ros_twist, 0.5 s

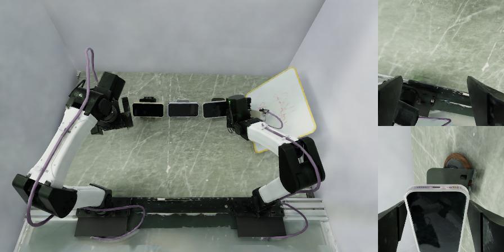R 408 -212 136, 79 -23 -58, -61 -11 -79, 76. L 225 250 253, 42 12 -90, 26 -97 0, 87. Camera -199 26 965, 52 -5 -85, -1 -100 5

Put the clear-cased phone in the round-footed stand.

right_twist: {linear: {x: 0.003, y: -0.008, z: -0.024}, angular: {x: 0.05, y: -0.01, z: -0.04}}
right_gripper: {position: 0.035}
left_twist: {linear: {x: 0.000, y: 0.000, z: 0.000}, angular: {x: 0.00, y: 0.00, z: 0.00}}
left_gripper: {position: 0.087}
